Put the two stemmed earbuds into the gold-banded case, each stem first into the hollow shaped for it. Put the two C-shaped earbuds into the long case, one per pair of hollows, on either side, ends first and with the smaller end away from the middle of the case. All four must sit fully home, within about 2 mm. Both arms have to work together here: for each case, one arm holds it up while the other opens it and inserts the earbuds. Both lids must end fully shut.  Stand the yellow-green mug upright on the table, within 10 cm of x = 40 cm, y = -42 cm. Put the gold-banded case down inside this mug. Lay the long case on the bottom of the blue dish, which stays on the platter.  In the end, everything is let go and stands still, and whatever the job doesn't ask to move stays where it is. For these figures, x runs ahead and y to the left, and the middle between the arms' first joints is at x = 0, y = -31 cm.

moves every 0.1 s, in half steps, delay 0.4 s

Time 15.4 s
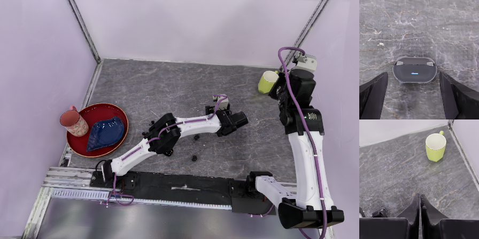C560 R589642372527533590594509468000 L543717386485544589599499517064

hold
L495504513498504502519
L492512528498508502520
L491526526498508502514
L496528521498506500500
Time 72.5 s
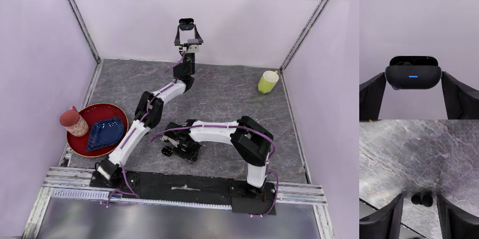C560 R515730329499600500553500585042 L508641452495425566600499506068

R505506505500502500472
R504506501500500500476
R504506501500500500476
R504506501500500500476
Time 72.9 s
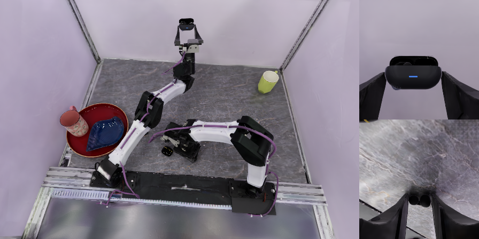C560 R515730330499600500553500585027 L508641452495425566600499506068

R504498499500506498490
R503488497500512498490
R503482495500548500490
R501478494500580502490
R503474495500602502490
R505472497501612504490
R508470498501614504490
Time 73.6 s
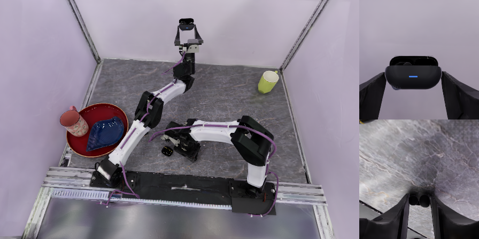C560 R515730330499600501556500583026 L508641452495425566600499506068

R508470500501614506490
R507474503501614506490
R505480505499612504490
R504486507499596504490
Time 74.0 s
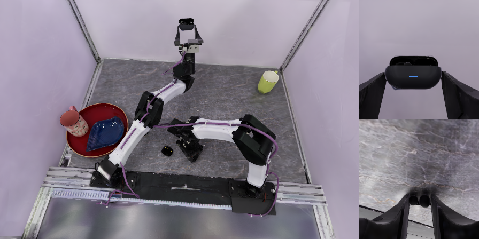C560 R516730330500600501583500556026 L508641452495425566600499506068

R502492510501582504490
R501496506501554504490
R497498503501532504490
R495496503503516503490
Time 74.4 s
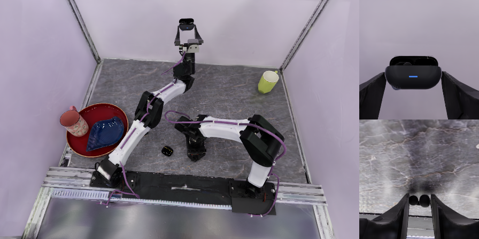C560 R518729330500600500600500500026 L509641452495425566600499506068

R497498503503508503490
R497498503503506503490
R497498503
R497498503
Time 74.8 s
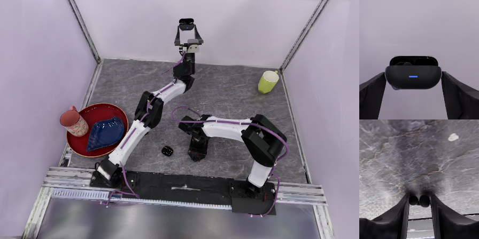C560 R519730330501600499596498474026 L509641452495425566600499506068

R497498503
R497498503
R497498503
R497498503
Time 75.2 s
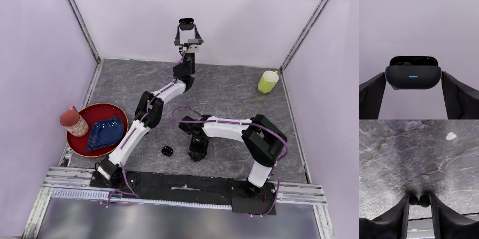C560 R519730330501600499596498471026 L508641452495425566600499506068

R497498503
R497498503503500503518
R497498503503500503518
R497498503503500503516
R495498503
R495498503
R495498503
R495498503
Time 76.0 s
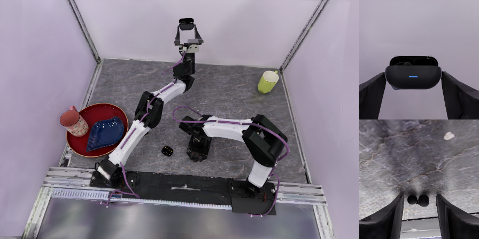C560 R520730330501600499596498471041 L508641452495425566600499506068

R495484503
R495470503
R495452503
R497434503
R494434501505482505500
R494444499506466507500
R499460494507438505500
R502468491509416504500
R501466494511400506500
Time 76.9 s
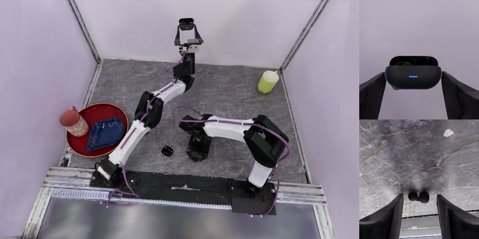C560 R520729330501600499596499471042 L508641452495425566600499506068

R497466495512392508500
R495464495514386507500
R491464498514382509500
R488464501515380511500
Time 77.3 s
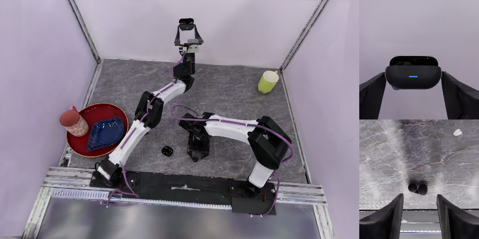C560 R520725331498600501599502487042 L509641452495425566600499506068

R486464503515378511500
R485466505515378511500
R484468501512378510500
R482470502512378508500
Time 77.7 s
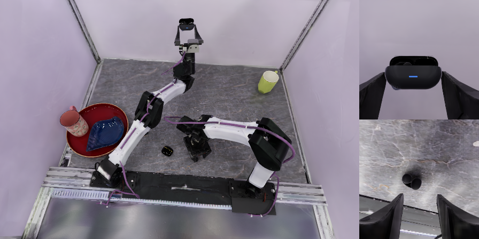C560 R521725328497600502594502534042 L509641452495425566600499506068

R484472500511376506500
R484474500510376506500
R483474498509376504500
R485476495507378503500
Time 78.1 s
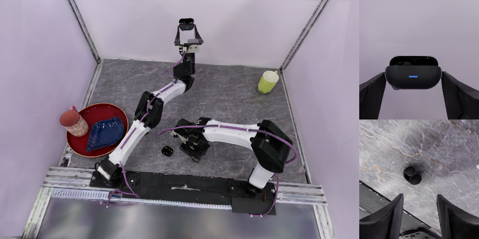C560 R522723328494600503558501581042 L509641452495425566600499506068

R488480492506378501500
R491482488505378497500
R495484485503380495500
R494486483503382493500
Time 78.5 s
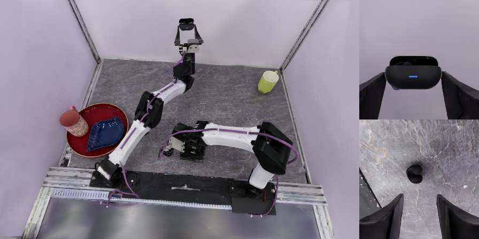C560 R521722329493600503514498599042 L509641452495425566600499506068

R496486482502384491500
R498488480502392491500
R500488480500398492500
R500488480500412492500
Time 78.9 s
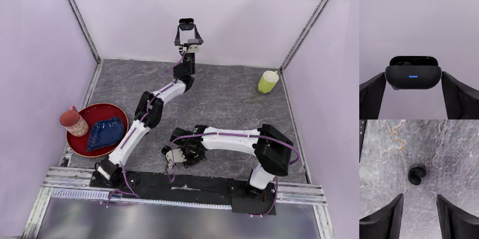C560 R519722328493600502456495590042 L509641452495425566600499506068

R500486482500424492500
R502486481501440494500
R504488481501454494500
R506486482499468494500
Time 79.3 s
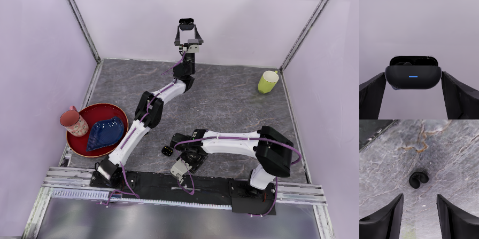C560 R518723327496600501420496560042 L509641452495425566600499506068

R507486486499478496500
R508484488499484496500
R508484488499488496500
R508484488499488496500
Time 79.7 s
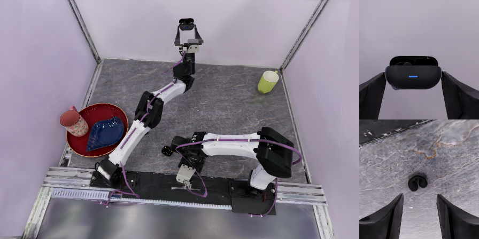C560 R517723326498600500408498539042 L509641452495425566600499506068

R506486489498492498500
R503490493
R499494496
hold
